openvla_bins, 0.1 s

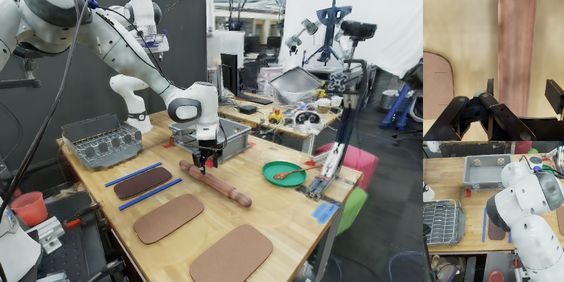R -10 114 849, 4 90 43, 74 -32 60, 64. Camera 546, -5 -90 -43

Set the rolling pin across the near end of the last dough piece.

128 137 133 128 127 128 186
